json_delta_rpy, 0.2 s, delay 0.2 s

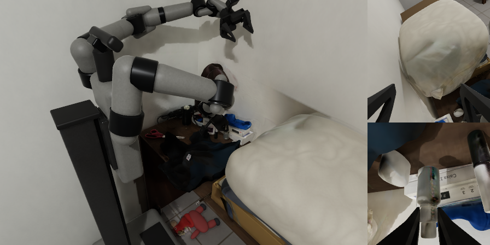R 507 -60 99, 59 -17 -79, 28 96 0, 20. L 507 -83 565, -9 -87 -48, -90 28 -34, 75. Camera -196 -680 763, 48 67 -56, 82 -58 0

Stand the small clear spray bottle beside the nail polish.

{"right": {"position": {"x": 0.2, "y": -0.3, "z": -6.4}, "rotation": {"roll": 0.0, "pitch": -0.1, "yaw": 0.0}, "grip": 0.15}, "left": {"grip": 0.85}}
